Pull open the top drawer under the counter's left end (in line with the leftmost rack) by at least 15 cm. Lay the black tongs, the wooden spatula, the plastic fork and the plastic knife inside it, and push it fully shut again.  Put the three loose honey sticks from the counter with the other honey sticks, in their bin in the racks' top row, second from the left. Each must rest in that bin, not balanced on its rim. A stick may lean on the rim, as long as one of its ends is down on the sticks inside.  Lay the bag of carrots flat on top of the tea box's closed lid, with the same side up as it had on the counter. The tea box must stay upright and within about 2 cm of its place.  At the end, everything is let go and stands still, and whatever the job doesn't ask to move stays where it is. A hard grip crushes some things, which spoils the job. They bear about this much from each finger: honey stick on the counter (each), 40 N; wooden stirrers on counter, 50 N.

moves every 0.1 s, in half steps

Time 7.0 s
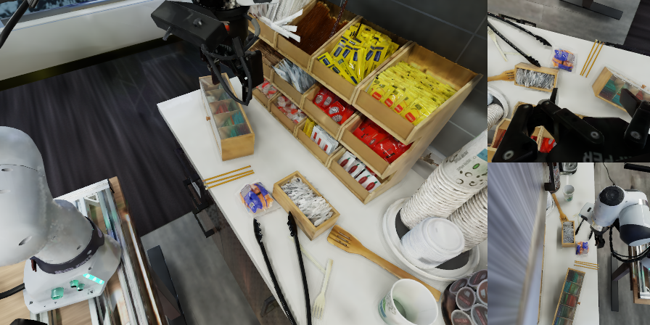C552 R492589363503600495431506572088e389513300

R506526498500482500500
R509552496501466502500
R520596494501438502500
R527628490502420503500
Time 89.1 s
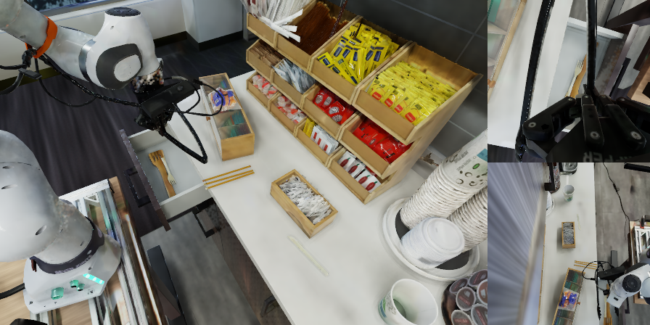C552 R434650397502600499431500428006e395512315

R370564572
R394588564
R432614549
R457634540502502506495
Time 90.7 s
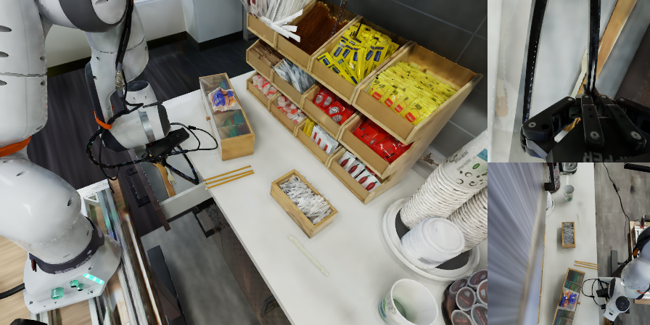C552 R423704409500600500431500428006e428539364

R503568515
R499552513
R498536511
R499524510
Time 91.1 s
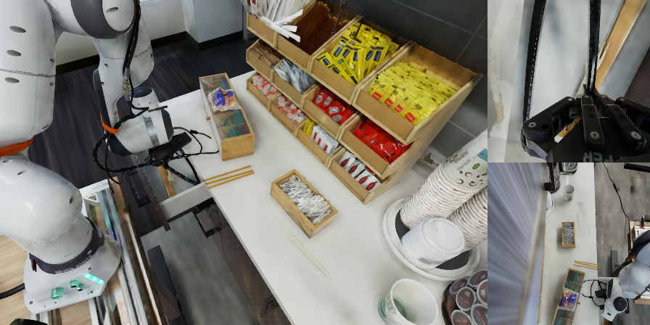C552 R423709410500600500431500428006e428543368

R500522507
R499522506
R499520506
R498518504
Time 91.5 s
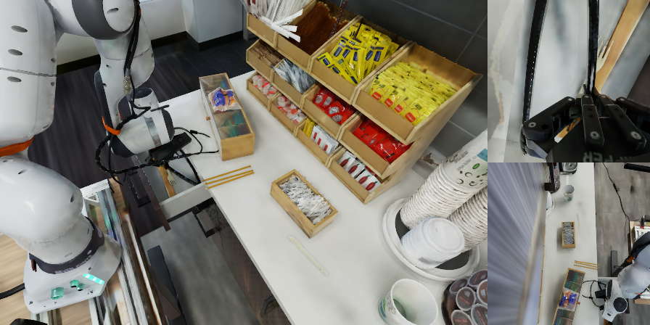C552 R423710410500600500431500428006e428544369

R498512501
R500508500
hold
hold
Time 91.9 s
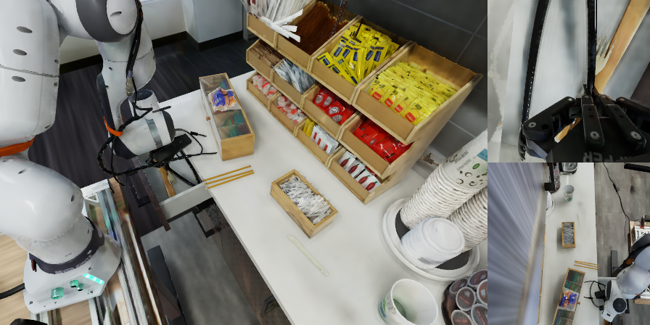C552 R423712411500600500431500428006e428546371

R500494500
R500494500
R500494500
R500494500
R500494500
R500494500
R500494500
R500494500
R500494500
R500494500
R500494500
R499496498
R501496497
R500498496
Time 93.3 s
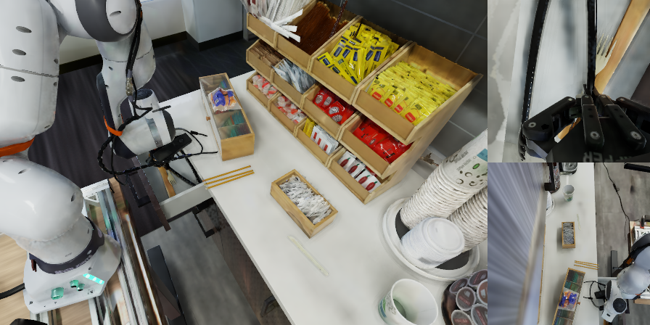C552 R423712411501600500431501428006e428546370

R495498492498500501516
R491500489498500501516
R491500489498500501515
R495500492500500500505
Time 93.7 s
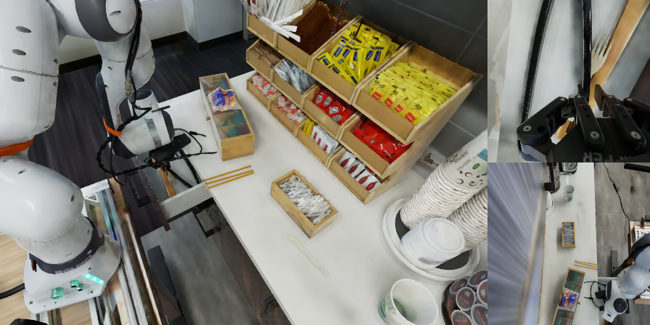C552 R422712411500600500431500427022e427546370

R497500492
R500498496
hold
hold
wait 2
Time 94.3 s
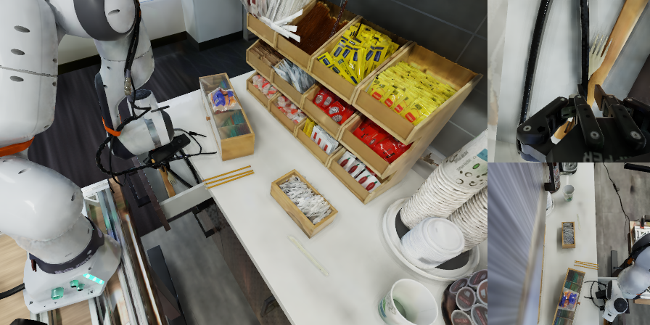C552 R422711410500600500431500428022e427545370

hold
hold
hold
hold
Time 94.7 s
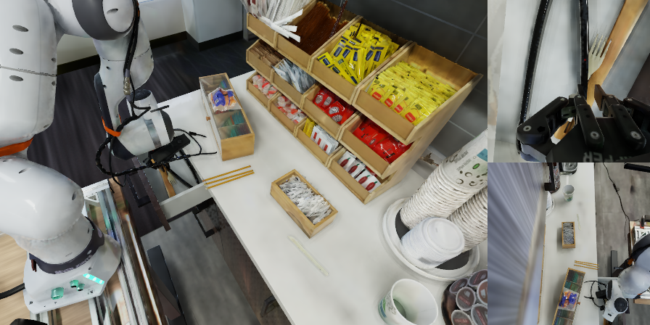C552 R422711410500600500431500428022e427545370

R496474498500500500513
R492446495500500500513
R491404494498500501510
R492370491
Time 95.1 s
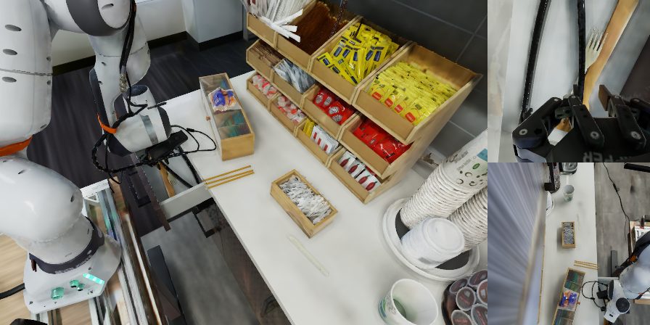C552 R420705411499600501431501428035e427540365

R504336488
R512316482
R528308470495498496500
R541308460495496496500
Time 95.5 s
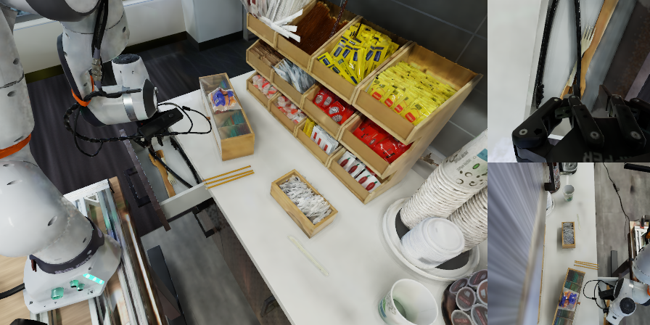C552 R420681413498600502429500429035e425524345

R574328441494496494500
R603348427494498494500
R633386415497498495500
R648418412498500497500
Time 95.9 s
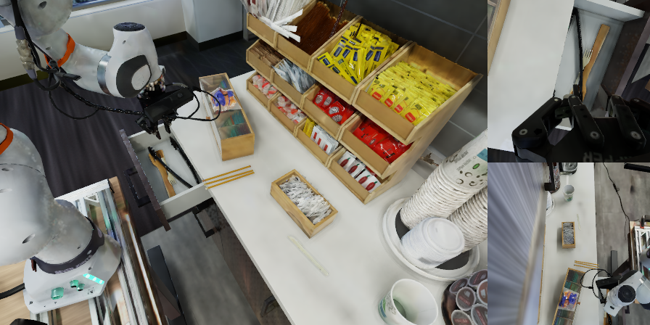C552 R436660405501600501429501430035e408513326

R651448410
R650466408498502504500
R645478407499502506500
R639484406500502507500
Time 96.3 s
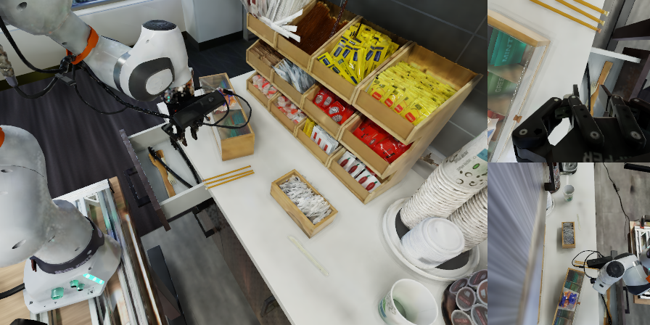C552 R460654390503600500427502432035e404512320

R633486400500500507500
R632488394499498506500
R629488391499496506500
R630490388499496506500
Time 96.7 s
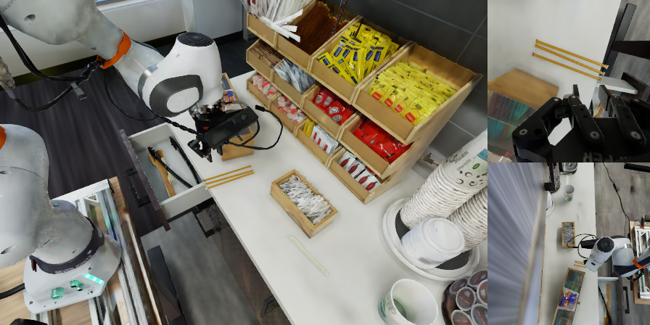C552 R477653375503600501425503434035e407512318

R628492384499496506500
R628496382497496507500
R627502380498496508500
R630508381498496508500
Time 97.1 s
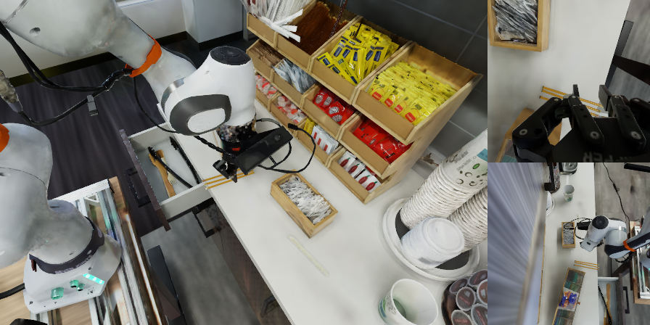C552 R498650353504600500424503435035e412512315

R632512380499496510500
R633514378499496510500
R635516377499496510500
R638518378501496509500
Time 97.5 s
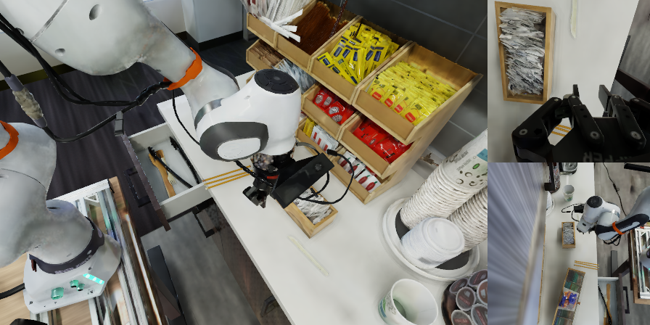C552 R513650336504600500423503436035e420513313

R638528378501496509500
R638538378501496509500
R628568389501496509500
R619596400501496509500
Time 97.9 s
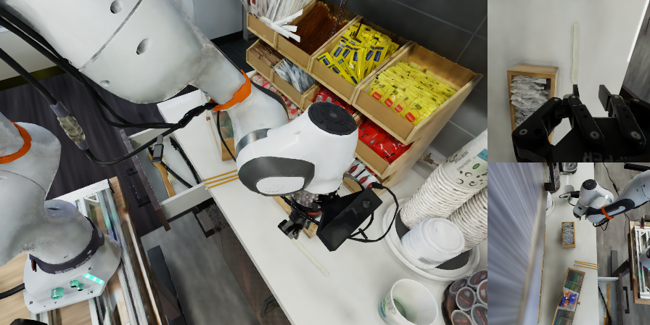C552 R533652314504600499422502437035e435518310

R590620433502494511500
R569634460503494508500
R549622487505494504500
R536604501505494504500
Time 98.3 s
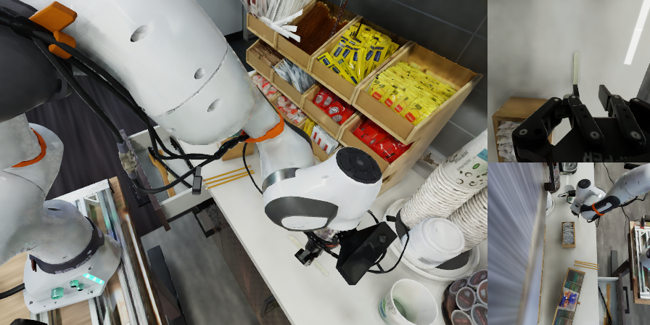C552 R540668306501600497423499437035e449526309

R526570507507496503500
R523542506506496501500
R522522508506496501500
R519514507506496501500
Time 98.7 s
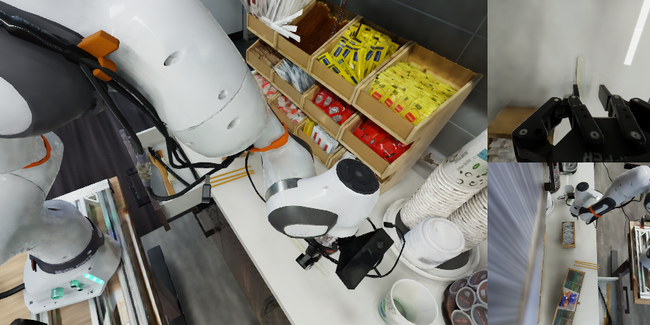C552 R541673306501600497423499436035e454529309

R516514506506496501500
R512516507506496501500
R509518506507498503500
R506516506
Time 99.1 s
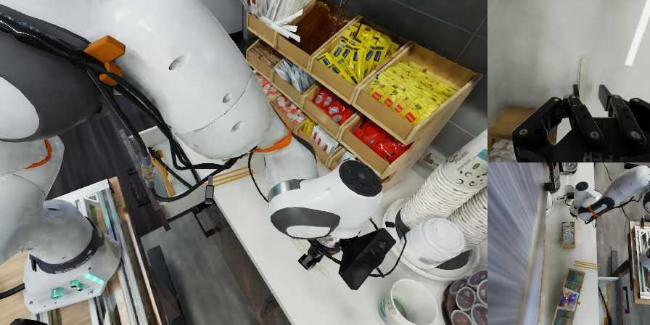C552 R543674306501600499424500435035e455530309

R505510504
R502504503
R499498503
R497494502
